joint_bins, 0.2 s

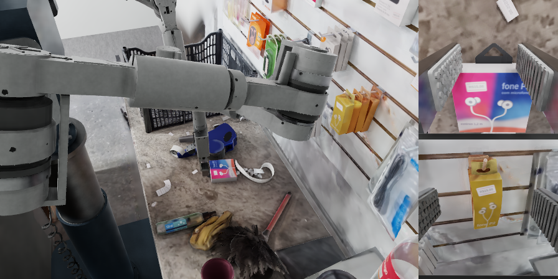R joints -17 82 6 -114 -5 127 106, 537 -210 507, 96 -21 -17, -21 -98 1, 74. L joints 10 101 32 -65 -87 39 96, 374 63 43, 6 -2 -100, 22 98 -1, 46. Camera 129 -697 968, 23 67 -70, 95 -32 0

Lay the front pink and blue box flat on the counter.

128 128 128 128 128 128 128 241 125 127 127 125 128 130 126 151
